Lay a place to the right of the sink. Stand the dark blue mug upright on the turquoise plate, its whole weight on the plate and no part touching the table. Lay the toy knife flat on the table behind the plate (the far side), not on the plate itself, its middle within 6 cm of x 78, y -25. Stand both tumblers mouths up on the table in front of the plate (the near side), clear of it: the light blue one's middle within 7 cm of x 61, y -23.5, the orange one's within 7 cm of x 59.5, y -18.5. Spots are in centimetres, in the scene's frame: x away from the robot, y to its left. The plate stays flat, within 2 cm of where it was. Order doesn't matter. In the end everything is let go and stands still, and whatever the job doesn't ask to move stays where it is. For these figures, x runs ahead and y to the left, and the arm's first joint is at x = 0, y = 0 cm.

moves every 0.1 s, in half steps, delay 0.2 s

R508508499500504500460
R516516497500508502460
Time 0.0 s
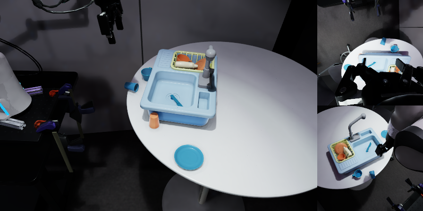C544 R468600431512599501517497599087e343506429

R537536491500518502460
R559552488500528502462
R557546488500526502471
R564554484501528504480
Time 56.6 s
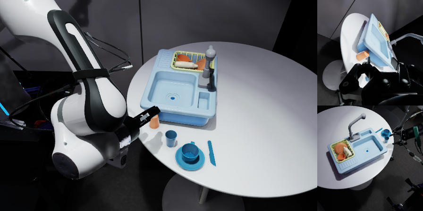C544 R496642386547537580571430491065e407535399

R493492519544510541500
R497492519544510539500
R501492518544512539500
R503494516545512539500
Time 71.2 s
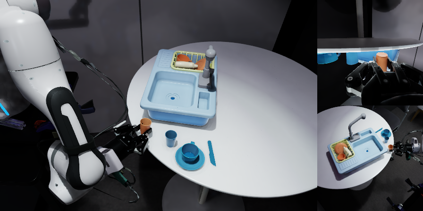C544 R492662389567506574426498567035e413554384

R517520493501500494490
R517518491499498494490
R517514491499498494490
R515512491499498494490
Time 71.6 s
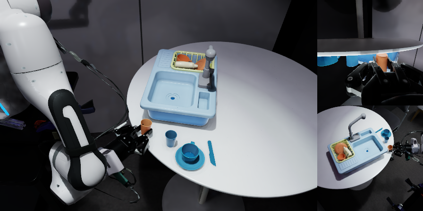C544 R493664389567506574426497567035e413555384

R515512491499500494490
R511512494
R507510495
R505504493
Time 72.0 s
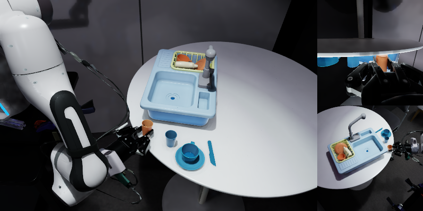C544 R494665388567505574426499567035e413557383

R501502496
hold
hold
hold
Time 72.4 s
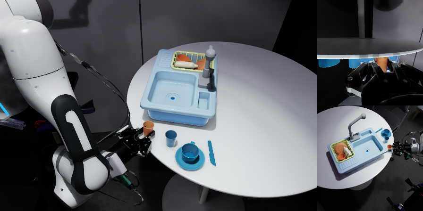C544 R495665388567504574426500567035e413558382

R498500498500500500526
R498498498500500500526
R495494497500500500526
R495490495500500500519
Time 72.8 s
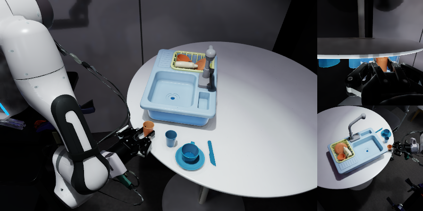C544 R495665388567504574426500567041e413558382

R490474488500500500511
R483458485
R475436476
R466416471
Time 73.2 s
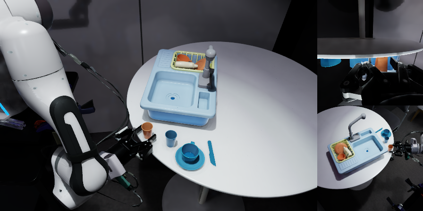C544 R494665386568504573427500568061e413558382

R459406473
R455404477503496504500
R459416489503496506500
R463430498503496506500
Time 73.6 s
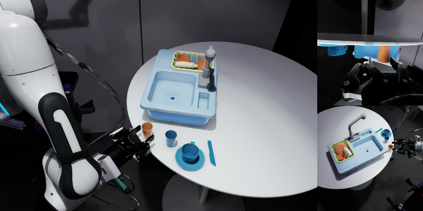C544 R492657380568503573427503568061e410554381

R471450507503496508500
R476464514505496507500
R478472516505496505500
R480476516505496505500
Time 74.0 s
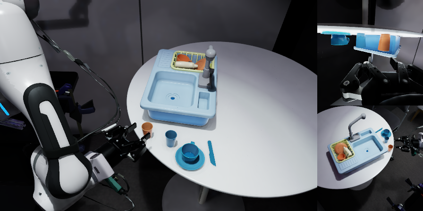C544 R490651377568503573427503568061e408549381

R480476516503496506500
R482474515503496506500
R486476511503496504500
R491480508
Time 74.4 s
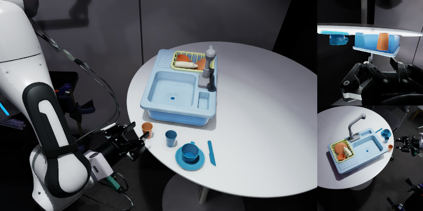C544 R488650378568503574426501568061e407548382

R495490505
R498498502
R500504502
R502506502
